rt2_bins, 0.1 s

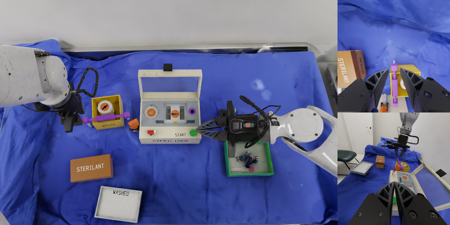R 327 -71 165, 11 92 -38, 98 -3 22, 0. L 396 293 101, 1 -3 -100, 99 11 1, 38. Camera 115 21 825, 37 0 -93, -1 -100 0

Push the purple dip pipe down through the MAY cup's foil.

0 128 128 128 128 128 128 255 128 127 123 131 128 130 177
